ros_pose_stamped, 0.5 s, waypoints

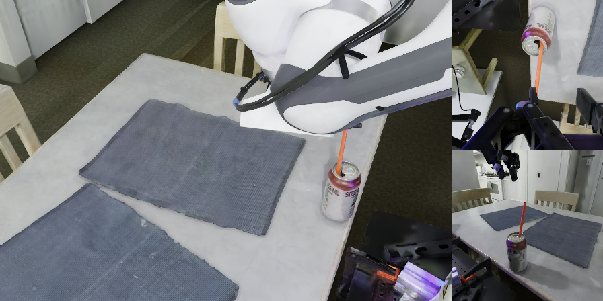R 307 -161 289, -20 -50 -84, 98 -5 -20, 47. Camera 190 504 798, 30 -68 -67, -92 -40 0
pose: {position: {x: 0.3073, y: -0.1606, z: 0.2895}, orientation: {x: 0.679, y: 0.679, z: -0.256, w: 0.110}}
gripper: {position: 0.0470}

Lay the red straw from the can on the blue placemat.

pose: {position: {x: 0.2943, y: -0.2083, z: 0.2121}, orientation: {x: 0.809, y: 0.492, z: -0.302, w: 0.107}}
gripper: {position: 0.0483}
